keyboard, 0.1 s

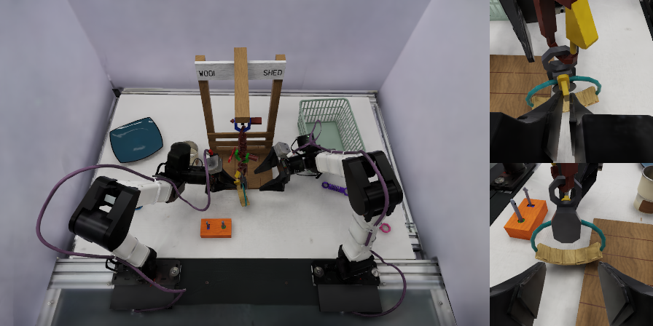R 60 855 447, -97 9 -24, -23 3 97, 58. L -29 837 421, 98 18 3, 4 -4 -100, 7. Camera 956, 1 86 51, 100 -1 0

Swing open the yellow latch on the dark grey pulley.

R> a1 s1 L> x7
